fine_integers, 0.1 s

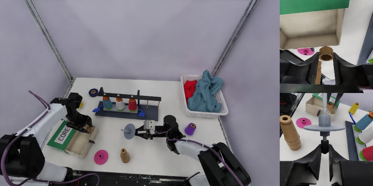R 232 -22 141, 0 99 -10, 96 3 26, 17. L 259 255 102, 5 -3 -100, 95 -31 6, 35. Camera -73 -54 849, 63 3 -77, 5 -100 0
23212,-2178,14089,-11357,-14903,-13401,1747,25921,25537,10172,25001,18115,318,3510

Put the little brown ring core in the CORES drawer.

23212,-2177,14089,-11335,-14911,-13412,0,25413,26740,9299,24963,19043,-5,0
